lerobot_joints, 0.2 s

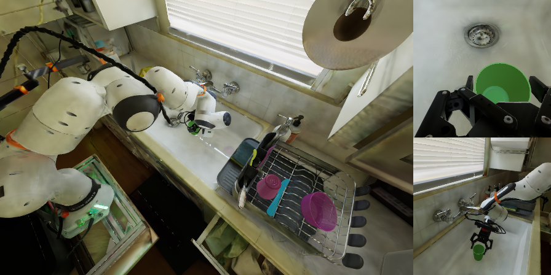R joints -18 55 9 -91 46 121 41, 628 47 68, -4 75 -66, 100 6 0, 88. Camera 198 -474 837, 44 40 -81, 67 -74 0
{"j1.pos": -18.3, "j2.pos": 55.3, "j3.pos": 9.3, "j4.pos": -90.5, "j5.pos": 46.1, "j6.pos": 121.4, "j7.pos": 40.7, "grip.pos": 100}

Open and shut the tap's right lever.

{"j1.pos": -19.4, "j2.pos": 53.6, "j3.pos": 8.7, "j4.pos": -90.7, "j5.pos": 45.0, "j6.pos": 119.4, "j7.pos": 41.1, "grip.pos": 100}
